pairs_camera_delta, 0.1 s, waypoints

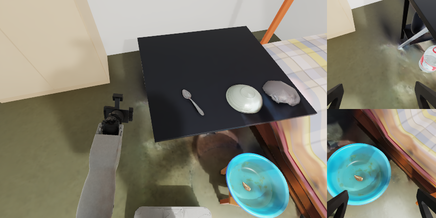R 563 423 590, 46 -22 86, 87 31 -38, 89. L -219 0 833, -5 -35 94, 99 9 9, 89. Base. Camera 1496, 0 -54 -84

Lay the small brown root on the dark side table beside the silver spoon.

R: position x=+0 y=+16 z=+25 rotation rx=-0.2 ry=+0.0 rz=-0.3 grip=-1 | L: position x=+0 y=+16 z=+25 rotation rx=-0.1 ry=+0.0 rz=+0.0 | base forward=+0 left=+0 turn_left=+0.0
